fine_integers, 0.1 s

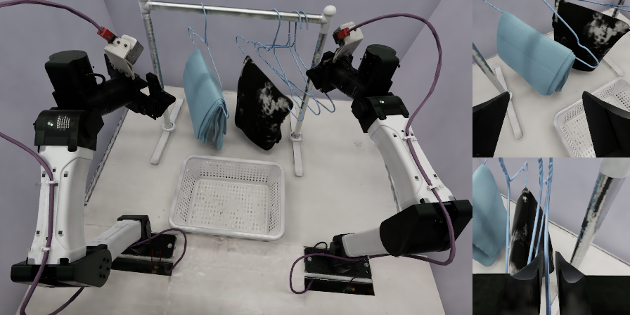R 419 -161 395, 82 55 -13, 56 -83 5, 14. L 270 236 418, 85 -48 -23, -49 -87 1, 90. Camera -191 10 846, 55 3 -83, 9 -100 2
41947,-16065,39505,-20242,-6655,-17948,1391,26993,23600,41816,21683,-5657,17128,9034

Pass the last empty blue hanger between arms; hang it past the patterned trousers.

38889,-16871,40590,-20371,-6382,-17845,1256,26995,23601,41804,21693,-5648,17145,9120
